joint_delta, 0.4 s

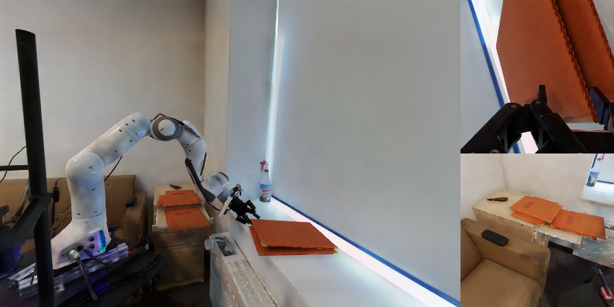R joints -28 48 -4 -99 -100 134 53, 550 -497 84, 4 -87 -50, 3 50 -87, 46. Camera -348 -858 546, 86 50 -11, 51 -86 3

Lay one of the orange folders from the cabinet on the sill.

R484465527459533518479501
